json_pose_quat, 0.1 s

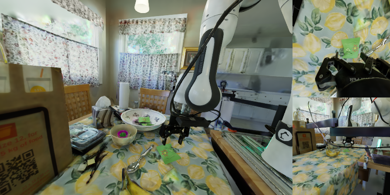R 366 -113 49, 9 4 -100, 89 45 10, 88. Camera 439 352 370, 15 -97 -21, -98 -17 8
{"arm": {"position": [0.366, -0.113, 0.049], "rotation": [0.028, 0.525, 0.850, 0.038], "gripper": 0.088}}

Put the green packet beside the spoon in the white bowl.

{"arm": {"position": [0.371, -0.114, 0.045], "rotation": [0.030, 0.521, 0.852, 0.046]}}
